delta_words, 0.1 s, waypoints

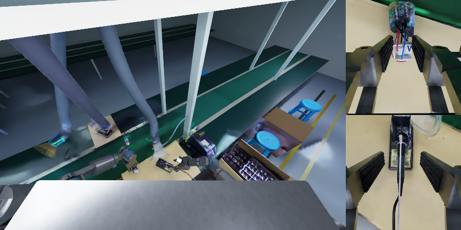R 7 992 333, -50 83 23, 42 -1 91, 55. L -325 1074 315, -2 100 -3, 64 4 77, 29. Base. Camera 1129, 0 75 66, 100 0 0

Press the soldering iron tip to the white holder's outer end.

R right 1 down 1 near 1 tipaway 0 open 1 L left 80 up 28 away 76 tipaway 2 ccw 3 tipright 2 close 5 B500500500
